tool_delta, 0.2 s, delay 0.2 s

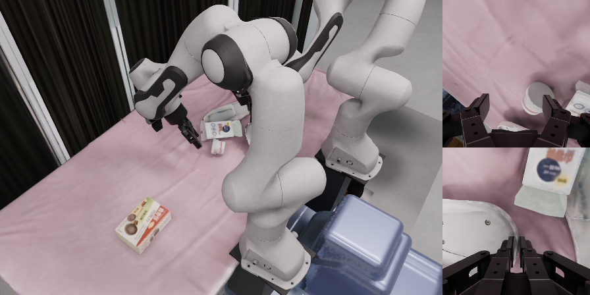R 133 1015 992, 1 100 -4, -36 4 93, 7. L -77 979 860, 52 84 -16, -21 30 93, 63. Camera 1086, 1 76 64, 100 -1 0

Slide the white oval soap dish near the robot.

R492505533499499496493 L476529525491502542513
